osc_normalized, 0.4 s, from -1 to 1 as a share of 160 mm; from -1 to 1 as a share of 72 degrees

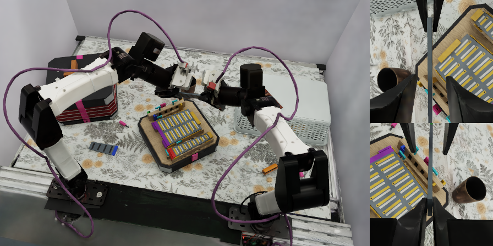R 299 -63 236, 22 93 -30, 92 -10 38, 4. L 299 0 249, 17 -78 -60, -92 9 -38, 30. Camera -328 -114 988, 56 9 -82, 17 -98 1

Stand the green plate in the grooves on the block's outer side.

[0.000, 0.000, 0.000, 0.000, 0.000, 0.000, 1.00, 0.002, 0.001, -0.003, 0.000, 0.000, 0.000, 0.34]
